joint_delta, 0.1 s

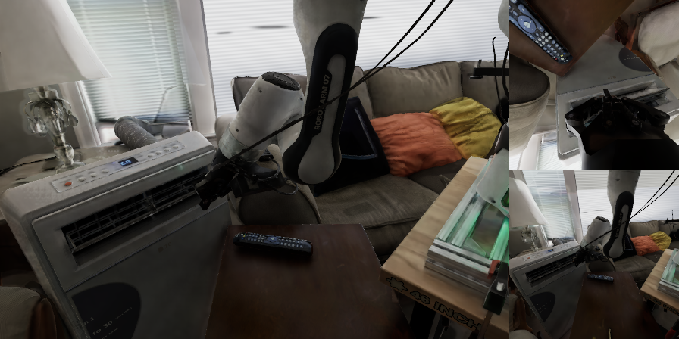R joints 57 46 -20 -126 -7 204 57, 509 397 159, 49 27 -83, -6 96 28, 0. Camera 2 691 524, 66 -60 -44, -69 -72 -6

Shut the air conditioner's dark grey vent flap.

R486528511540506498513500
